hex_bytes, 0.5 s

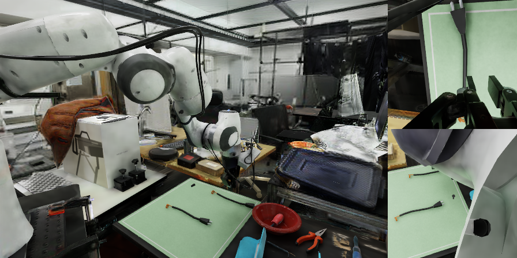R 157 460 825, 8 99 11, -62 14 -77, 24. Camera 552, 0 23 97, 100 2 0

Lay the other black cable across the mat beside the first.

7FF7E79B1800800800BAC
